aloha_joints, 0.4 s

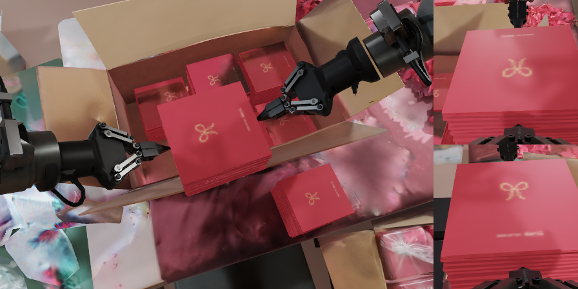R joints 51 30 -76 111 74 -29 -49, 391 9 435, -4 77 -63, 100 5 0, 0. L joints 90 7 -65 -114 -61 17 60, 374 170 435, 14 -80 -58, -99 -11 -8, 0. Camera 188 154 910, 34 -13 -93, -24 -97 4
[1.571, 0.120, -1.132, -1.989, -1.067, 0.300, 1.052, 0.00, 0.893, 0.532, -1.326, 1.935, 1.291, -0.503, -0.849, 0.00]

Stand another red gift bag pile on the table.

[1.542, -0.327, -1.348, -2.282, -0.817, 0.573, 1.314, 0.00, 0.957, 0.347, -1.301, 2.275, 1.390, -0.591, -0.717, 0.00]
